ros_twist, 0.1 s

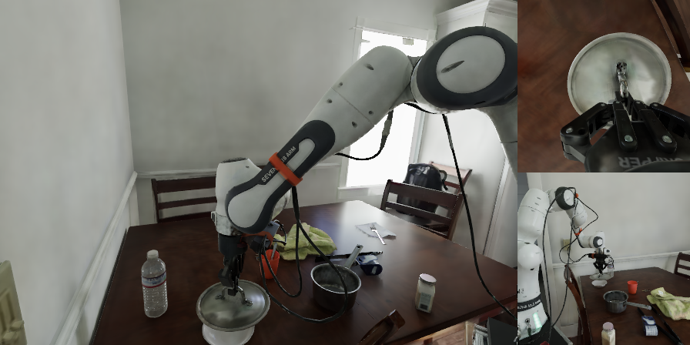R 591 140 133, -2 1 -100, -39 92 1, 13. Camera 179 566 581, 61 -77 -22, -78 -62 3

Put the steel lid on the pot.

twist: {linear: {x: -0.063, y: -0.128, z: 0.026}, angular: {x: 0.00, y: 0.00, z: -0.49}}
gripper: {position: 0.000}
